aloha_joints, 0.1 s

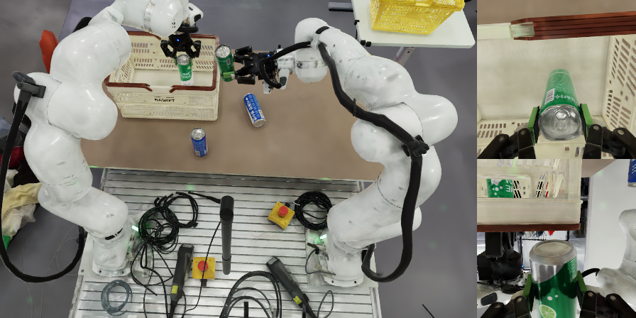R joints 10 6 12 -122 95 109 50, 477 36 271, -9 99 -11, -99 -10 -6, 54. L joints -20 11 0 -101 1 112 -22, 578 198 175, -1 0 -100, 4 -100 0, 54. Camera -268 -20 1130, 43 0 -90, 4 -100 2
[-0.353, 0.187, -0.008, -1.761, 0.015, 1.952, -0.380, 0.62, 0.172, 0.106, 0.212, -2.132, 1.660, 1.896, 0.874, 0.61]

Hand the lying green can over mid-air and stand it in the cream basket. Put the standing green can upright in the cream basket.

[-0.351, 0.194, -0.007, -1.786, 0.010, 1.986, -0.373, 0.16, 0.173, 0.115, 0.217, -2.129, 1.706, 1.875, 0.876, 0.16]
